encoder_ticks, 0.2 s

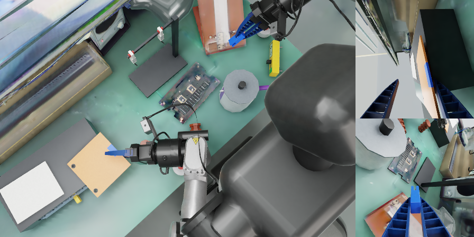R joints -8 -70 15 -91 -119 61 121, 341 -259 187, 19 74 -65, 61 43 67, 16. L joints -1 17 -47 -92 -71 95 77, 329 305 129, 64 74 -21, -14 -15 -98, 63. Camera 124 212 1202, 14 -13 -98, -67 -74 0
1960,1256,2221,1013,689,2742,3424,16,2031,2242,1518,998,1243,3125,2922,63

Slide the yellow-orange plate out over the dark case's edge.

1960,1256,2221,1013,689,2742,3424,0,2035,2236,1510,997,1235,3134,2922,64
